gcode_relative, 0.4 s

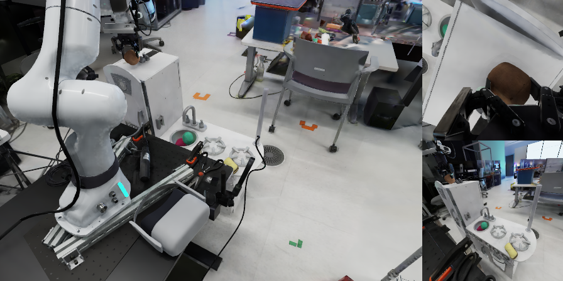R 584 433 440, -1 -1 -100, -49 87 0, 63. Camera -253 -527 984, 63 38 -67, 51 -86 0

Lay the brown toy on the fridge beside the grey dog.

G91 G1 X-0.2 Y0.2 Z-12.3 A0.0 B0.0 C0.0 S23.7
